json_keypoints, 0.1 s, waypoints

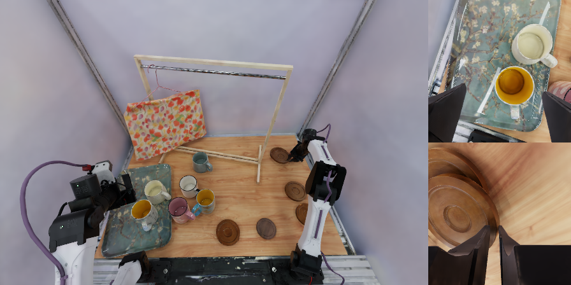R 521 -436 45, 39 -1 -92, -67 -69 -28, 12. L 213 364 281, 72 21 -66, 27 -96 0, 90. Camera -55 1 873, 66 1 -75, -1 -100 -3
{"right": {"points": [474.2, -435.0, 155.3, 532.1, -425.0, 49.4, 510.5, -447.2, 40.5]}, "left": {"points": [126.1, 339.1, 360.1, 228.1, 311.0, 281.0, 197.8, 416.8, 280.9]}}

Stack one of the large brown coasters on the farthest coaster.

{"right": {"points": [488.5, -431.8, 167.7, 550.7, -427.6, 64.7, 537.4, -441.0, 58.0]}, "left": {"points": [126.3, 340.2, 360.6, 228.2, 310.9, 282.0, 199.0, 416.9, 281.5]}}
